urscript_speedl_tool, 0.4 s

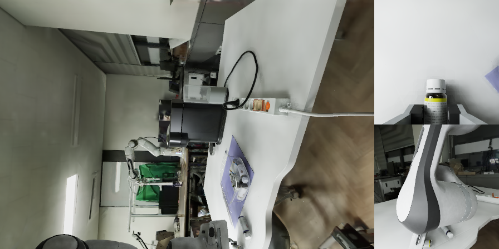R -823 287 -214, -35 94 -7, -15 2 99, 22. Camera 315, -93 11 34, 12 99 0

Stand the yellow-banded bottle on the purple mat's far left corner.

speedl(in_tool([0.001, 0.000, -0.002, -0.01, 0.00, 0.01]), a=5)
rq_move(125)
